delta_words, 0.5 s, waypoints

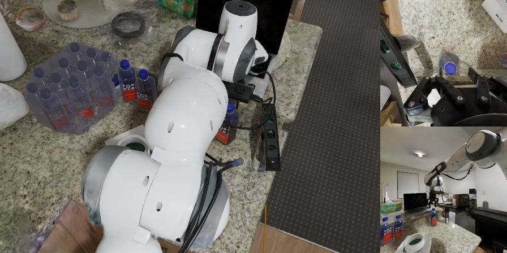R 110 839 662, 0 100 2, -93 -1 37, 64. Camera 1034, 0 83 56, 100 0 0

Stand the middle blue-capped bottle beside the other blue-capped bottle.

R left 184 up 19 away 94 tipnear 1 ccw 21 open 1
